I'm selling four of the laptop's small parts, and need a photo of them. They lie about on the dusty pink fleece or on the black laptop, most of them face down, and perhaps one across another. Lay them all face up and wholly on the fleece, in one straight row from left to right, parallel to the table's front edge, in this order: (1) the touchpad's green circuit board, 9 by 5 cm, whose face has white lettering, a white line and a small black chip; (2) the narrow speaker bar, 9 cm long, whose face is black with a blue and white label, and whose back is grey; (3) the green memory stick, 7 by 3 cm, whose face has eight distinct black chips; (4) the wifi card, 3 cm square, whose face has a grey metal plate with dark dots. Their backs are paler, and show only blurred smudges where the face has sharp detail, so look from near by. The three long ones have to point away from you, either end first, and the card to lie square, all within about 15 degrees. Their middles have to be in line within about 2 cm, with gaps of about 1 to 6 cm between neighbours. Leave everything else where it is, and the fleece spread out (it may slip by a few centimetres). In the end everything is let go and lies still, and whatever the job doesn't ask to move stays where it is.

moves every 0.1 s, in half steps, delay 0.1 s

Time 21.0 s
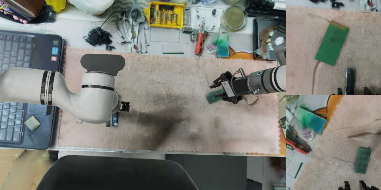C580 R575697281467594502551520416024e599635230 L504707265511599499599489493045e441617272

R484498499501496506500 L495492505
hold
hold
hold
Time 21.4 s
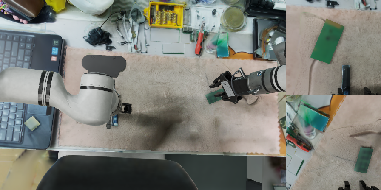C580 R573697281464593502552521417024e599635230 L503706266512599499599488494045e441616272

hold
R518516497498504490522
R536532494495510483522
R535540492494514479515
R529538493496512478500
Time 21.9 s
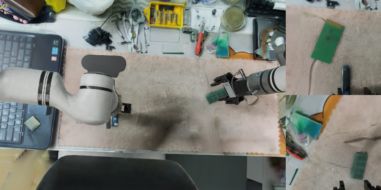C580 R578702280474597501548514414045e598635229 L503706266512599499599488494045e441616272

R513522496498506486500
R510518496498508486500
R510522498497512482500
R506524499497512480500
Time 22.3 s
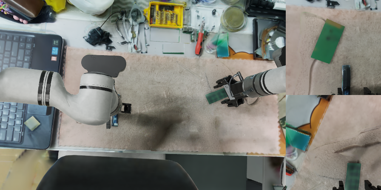C580 R581707279486599501543507410045e596637229 L503706266512599499599488494045e441616272

R504520501499510480500
R498516502499508484500
R498514502500506486500
R498508502501504492500
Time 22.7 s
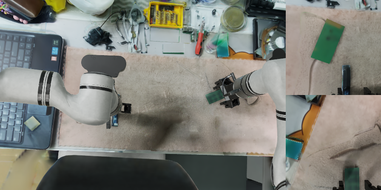C580 R582711279499600500538500407045e593639229 L503706266512599499599488494045e441616272

R498508502
R500510500
R500512498
R502510498
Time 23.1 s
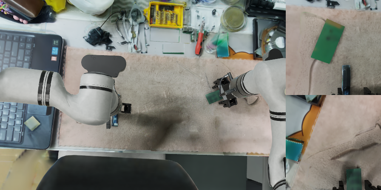C580 R582712279500600501537501407045e591640229 L503706266512599499599488494045e441616272

R502508498
R502508498
R500504498
hold
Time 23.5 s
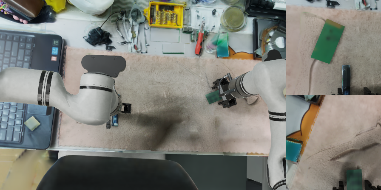C580 R582713279500600501537501407045e591640229 L503706266512599499599488494045e441616272

hold
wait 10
R500504498498500500490
R500506498498500500490
R500506498500500500491
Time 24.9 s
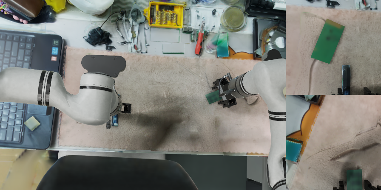C580 R582713280500600501537501407040e591640229 L503706266512599499599488494045e441616272

R501504496
R501504496
R499504496
R499504496
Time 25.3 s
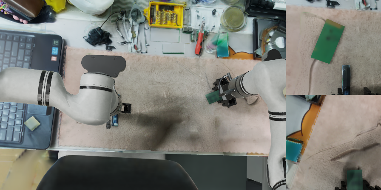C580 R582713280500600501537501407037e591640229 L503706266512599499599488494045e441616272

R499504496
R499504496
R499504496
R499504496
R499504496
R499504496
R499504496
R499504496
R499504496498500500488
R499504496498500500488
R499502496498500500490
R500502498498500500493
R500500498500500500493
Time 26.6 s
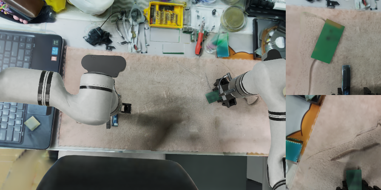C580 R582713280500600500537500407032e591640229 L503706266512599499599488494045e441616272

R500500498500500500493
hold
hold
hold
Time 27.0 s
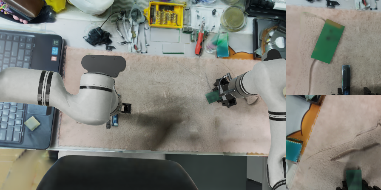C580 R582713280500600501538501407032e592640230 L503706266512599499599488494045e441616272

hold
R500466498
R500432498
R503448508
R503482506
hold
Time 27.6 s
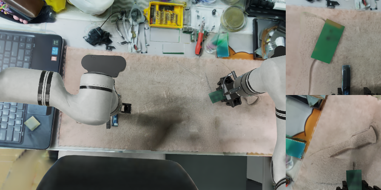C580 R582705279500600500538500407032e593638231 L503706266512599499599488494045e440616272

hold
R501498504
R501498504
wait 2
R488488502501494508490 L502480500500500498500
R476478502501488516490 L502460500501500496500
R469480499501486520504 L500464502500500490500
R465484498503486520500 L498478502499500484500
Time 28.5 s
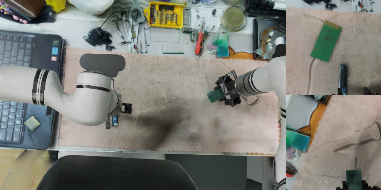C580 R577702280491600501544505410031e594638231 L504700266516599499598484494045e437615272

R463488496503486520500 L494484503499498482500
R463490498503486520500e517490493 L497482505499498482500
R461490498503486520500e517490493 L495484505499498482500
R463490496503486520500 L495484505499498482500
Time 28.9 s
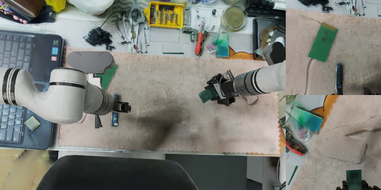C580 R569699279477597502552514415031e596637230 L503697266529596498596471494045e426615270

R461492496503488520500 L495484505499498482500
R461492496503488520500 L495482505499498480500
R459492497505488519500 L492484503499498480500e441512463
R459492499505488519500 L492486503499498482500
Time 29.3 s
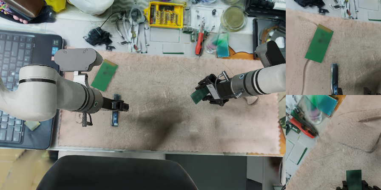C580 R561697279463593502557524421031e596637229 L503693267542591498591458494045e415616264

R459492497506488521500 L492486503497498482500
R459490499507488521500 L492484503497498480500
R459490497507488519500 L493484505499498480500
R457490497507488519500 L492484503499498482500
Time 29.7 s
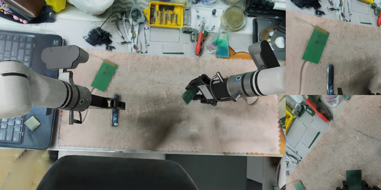C580 R553695279451587503560536429031e595638227 L502690268554584497584446494045e405617257

R457490497507488521500 L492484503497498482500
R459490499507490521500 L492484503497498480500
R459490499507490521500 L491484508497496480500
R459490499509490521500 L489484508497496482500
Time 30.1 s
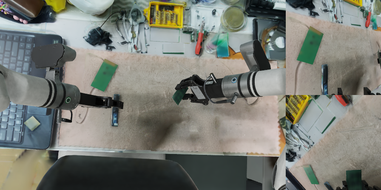C580 R545692279438579503560549437031e593640226 L501686268565576496576435494045e398617249

R459490499509490521500 L491486508497496482500
R459488497509490519500 L491486506497496482500
R459486497509490519500 L493486505497496482500
R459486499509492521500 L493484505497496480500
